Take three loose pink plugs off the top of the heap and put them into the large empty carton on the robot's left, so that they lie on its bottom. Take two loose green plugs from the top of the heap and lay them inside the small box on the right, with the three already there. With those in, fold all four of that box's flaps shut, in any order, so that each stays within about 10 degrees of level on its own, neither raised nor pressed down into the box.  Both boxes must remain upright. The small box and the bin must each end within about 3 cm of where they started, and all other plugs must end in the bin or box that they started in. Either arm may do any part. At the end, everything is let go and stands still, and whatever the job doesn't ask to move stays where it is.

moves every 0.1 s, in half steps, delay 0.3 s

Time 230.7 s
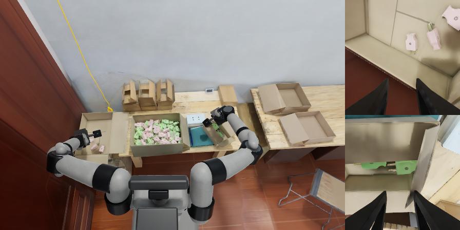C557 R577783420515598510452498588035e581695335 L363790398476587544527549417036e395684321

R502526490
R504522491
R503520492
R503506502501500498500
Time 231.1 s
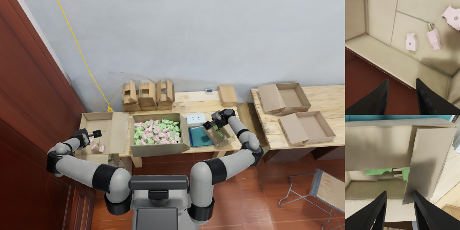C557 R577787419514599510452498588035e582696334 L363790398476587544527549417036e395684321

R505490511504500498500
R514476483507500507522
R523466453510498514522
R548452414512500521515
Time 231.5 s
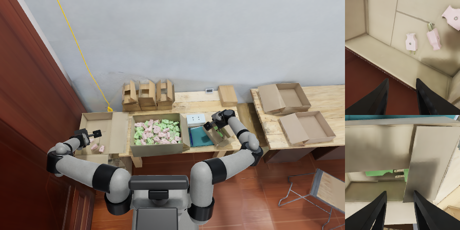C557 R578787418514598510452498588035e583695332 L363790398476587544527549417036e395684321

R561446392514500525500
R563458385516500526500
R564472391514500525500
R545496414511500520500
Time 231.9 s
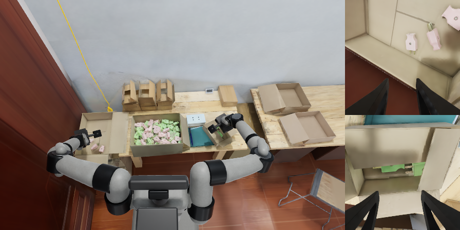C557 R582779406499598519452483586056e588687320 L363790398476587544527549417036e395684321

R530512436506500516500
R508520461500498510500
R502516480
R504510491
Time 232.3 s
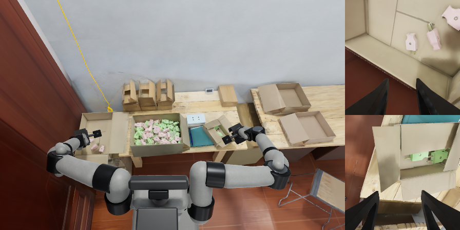C557 R592774391486595529455468583056e592678306 L363790398476587544527549417036e395684321

R503508492
R503508492
R502508494
R500506493
R501504496
R501502496
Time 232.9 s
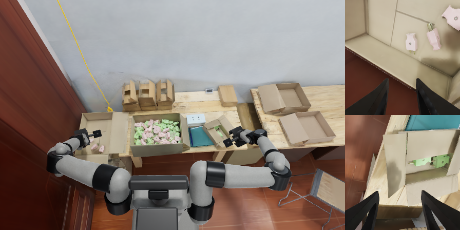C557 R592775389484595528455467583056e592678306 L363790398476587544527549417036e395684321

R500502497
hold
hold
hold
hold
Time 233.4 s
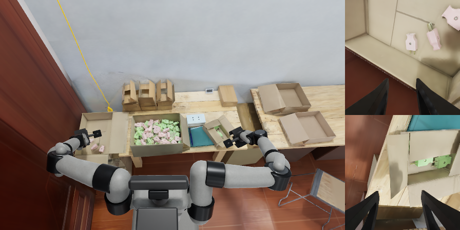C557 R592776388484595528455468583056e592679306 L363790398476587544527549417036e395684321

R496530512500500497500
R494560523
R485578529
R477574530
R483520527
R487472525
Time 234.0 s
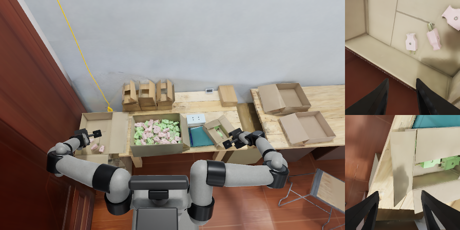C557 R592785390485595527455470584056e593683309 L363790398476587544527549417036e395684321

R491444530
R490438539
R478448548503500500491
R471456558503500500491
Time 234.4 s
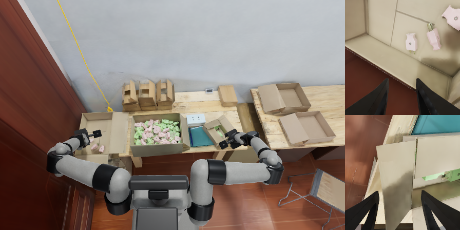C557 R590787393485595526455470584056e592686313 L363790398476587544527549417036e395684321

R463482567504500501485
R463508567503500502491
R473528549502500501490
R479538534500500500495
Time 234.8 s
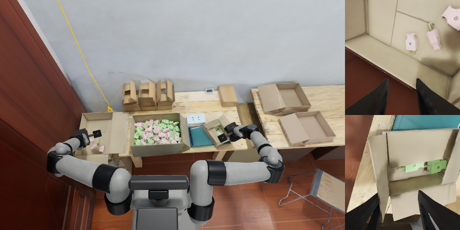C557 R585780402486595527454469583044e591686315 L363790398476587544527549417036e395684321

R486534520
R490524515
R495514511
R498510510
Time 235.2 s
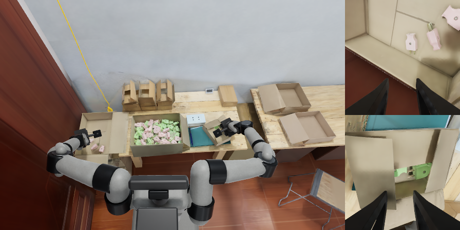C557 R582785408485595527454469583034e590691321 L363790398476587544527549417036e395684321

R499506509
R499504509
R500488517504500501500
R502474528507502500500
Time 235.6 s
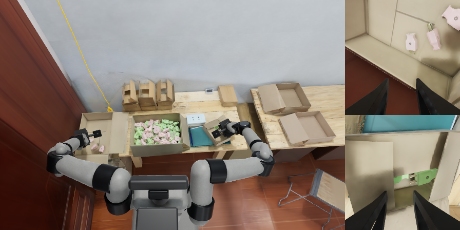C557 R581789409485595526454470584034e589694322 L363790398476587544527549417036e395684321

R495472535494502484500
R485478536480504466500
R470476543474502460500
R464480541474500460500
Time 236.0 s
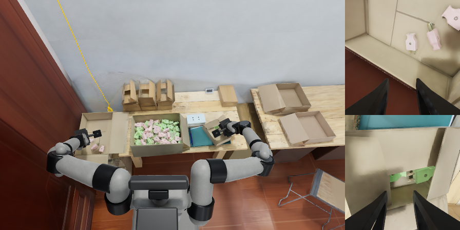C557 R583788411490596525454473585034e588694325 L363790398476587544527549417036e395684321

R478502528484500477500
R489520516496500492500
R503522507
R503520502
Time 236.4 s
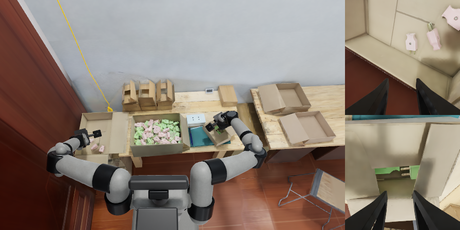C557 R578786416513599510452498587034e584695331 L363790398476587544527549417036e395684321

R497510505
R495504507
R497488515504500501500
R500474524507502500500
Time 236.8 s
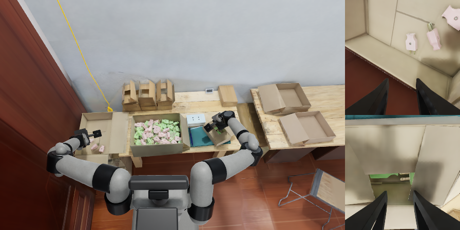C557 R579790417516598508452501588034e581697334 L363790398476587544527549417036e395684321

R501456520506524512518
R502444511504546525518
R514446500503564534531
R526456491502574536522
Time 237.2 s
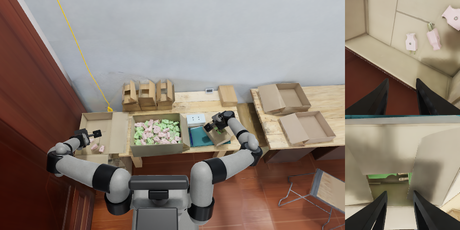C557 R579789418513599509457498590040e582697333 L363790398476587544527549417036e395684321

R530470482500582542513
R527478480500584546500
R531486483501584544500
R534488487499582543500
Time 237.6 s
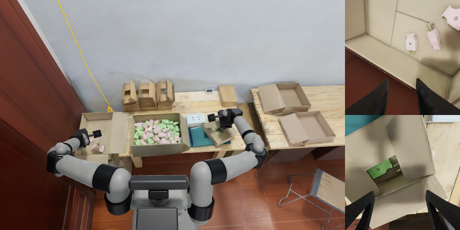C557 R582780417491599509507492599070e585694329 L363790398476587544527549417036e395684321

R536492501499580543500
R542496513500580542500
R546504518499572536500
R541508519499562533500
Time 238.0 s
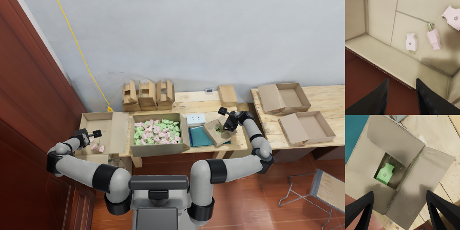C557 R587777415468592521562504579070e589694325 L363790398476587544527549417036e395684321

R521506515499534519500
R496504509500510507500
R488500506
R494496505
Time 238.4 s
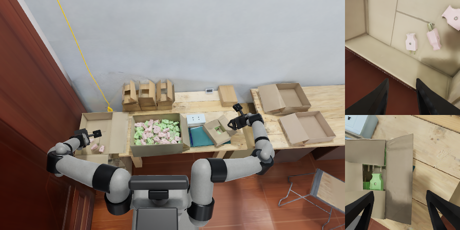C557 R597778418461585536586520546070e589696325 L363790398476587544527549417036e395684321

R494496505
R495496504
R494496505
R495496504
R498498503
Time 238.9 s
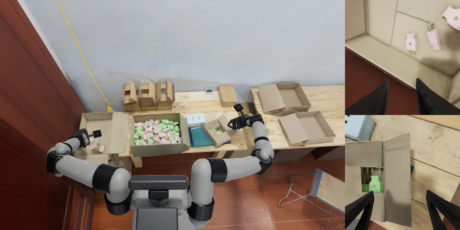C557 R596778418461585535586520546070e589697326 L363790398476587544527549417036e395684321

hold
hold
hold
hold
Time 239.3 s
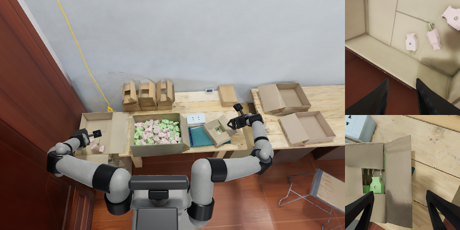C557 R596778419461585536586520547070e589697326 L363790398476587544527549417036e395684321

R487528505
R473556510
R464580509
R466584503
R482530495
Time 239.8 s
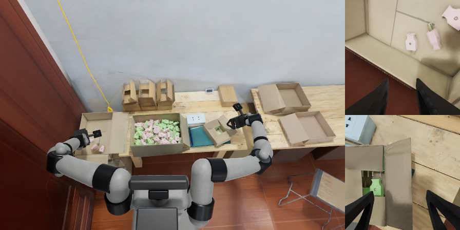C557 R594781420461584537586520546070e588700327 L363790398476587544527549417036e395684321

R490480486
R499448480
R503438478
R492444473501500498494
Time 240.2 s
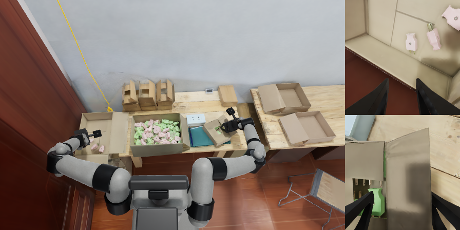C557 R587790419459584535585522547070e587704328 L363790398476587544527549417036e395684321

R483448469500500500494
R471466465498500499484
R460478462500500497488
R454506468498500499482
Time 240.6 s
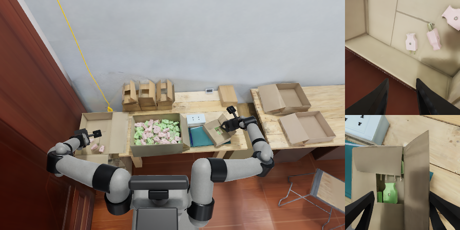C557 R584779415459584536585522547064e591696322 L363790398476587544527549417036e395684321

R456524476500500500489
R466534486500502500486
R466542489499500502493
R479540492
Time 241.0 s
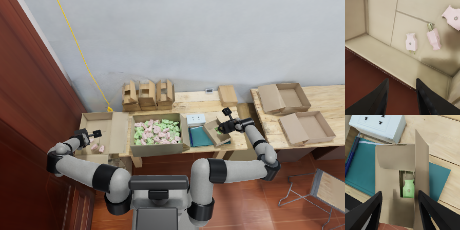C557 R577778410460585536586521547045e592691318 L363790398476587544527549417036e395684321

R482534495
R490526498
R494520498
R498518499
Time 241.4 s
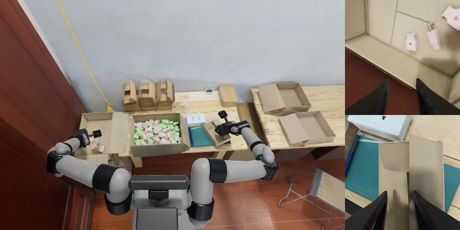C557 R572783409460584536586521547034e592694319 L363790398476587544527549417036e395684321

R501516498
R501500508503500500500
R503484517506500499500
R502454511504500498511
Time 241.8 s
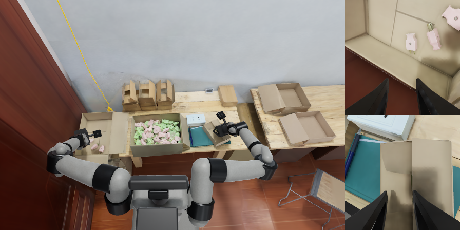C557 R571786409459584536586522547034e592696320 L363790398476587544527549417036e395684321

R499432504501500496511
R483424471488500482523
R469434439476500468517
R461454434473498472510
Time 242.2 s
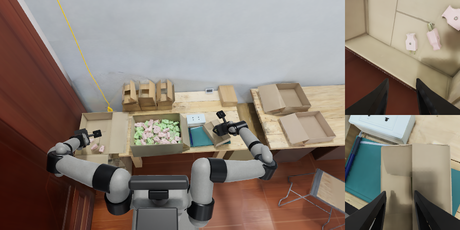C557 R570780410460584536586521547043e591693319 L363790398476587544527549417036e395684321

R470466452480498476500
R487486476489500488500
R489496492
R497502498
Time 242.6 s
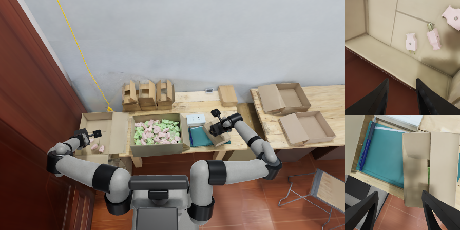C557 R565770399478595521589510544058e591686318 L363790398476587544527549417036e395684321

hold
hold
hold
hold
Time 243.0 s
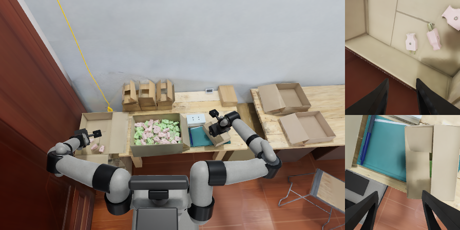C557 R564770398480596520589509544058e590685318 L363790398476587544527549417036e395684321

hold
hold
hold
hold
hold
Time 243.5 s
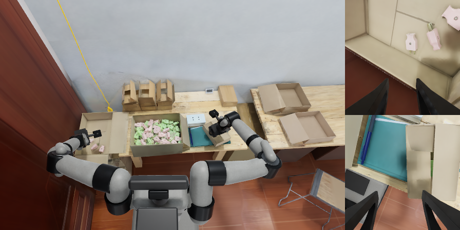C557 R564770398480596520589510544058e590685318 L363790398476587544527549417036e395684321

hold
hold
hold
hold
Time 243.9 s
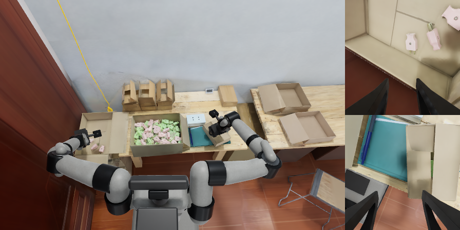C557 R564770398480596519589510544058e590685318 L363790398476587544527549417036e395684321

done
